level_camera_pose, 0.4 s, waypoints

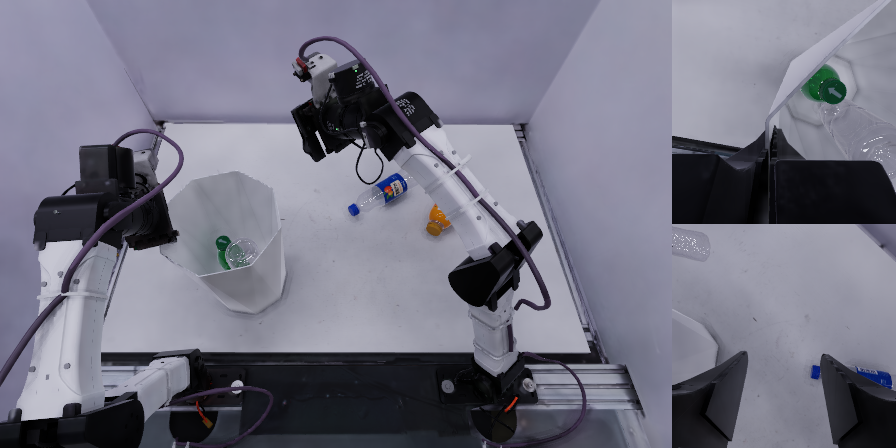R -35 537 519, -56 58 60, 73 0 68, 63. L -310 603 338, -6 85 53, 97 -9 24, 3. Camera 854, 0 86 51, 100 0 0
R491634380444558560573500568063 L423651335494585553597491524003

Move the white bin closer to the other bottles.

R496648381450572548554482583063 L427636334498584554598490518000
